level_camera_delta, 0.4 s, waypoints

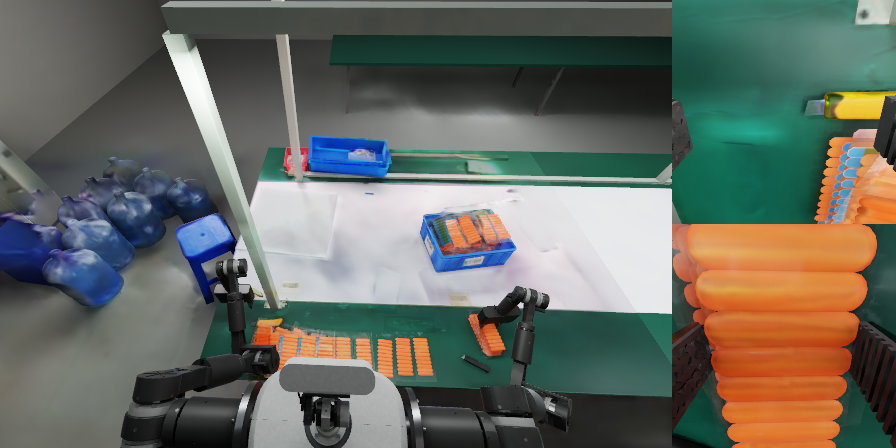R 661 1257 506, 1 100 -1, 100 -1 8, 63. L -422 1192 570, 2 100 -3, 100 -2 -3, 80. Camera 1310, 0 75 66, 100 1 0

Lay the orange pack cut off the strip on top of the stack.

R497507502500500500460 L500500500500500500500
